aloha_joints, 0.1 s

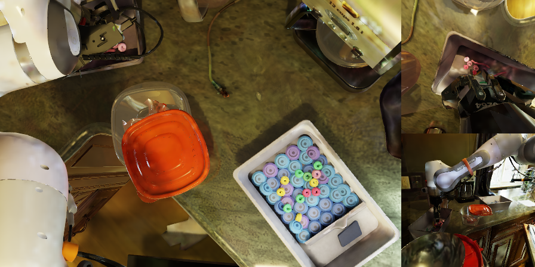R joints 10 37 5 -84 -5 122 -18, 697 168 55, 0 0 -100, -56 83 0, 35. Camera 468 -213 999, 5 16 -99, 6 -99 -16
[0.167, 0.638, 0.090, -1.465, -0.082, 2.125, -0.311, 0.40]

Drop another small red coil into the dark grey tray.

[0.166, 0.629, 0.090, -1.467, -0.080, 2.117, -0.313, 0.39]
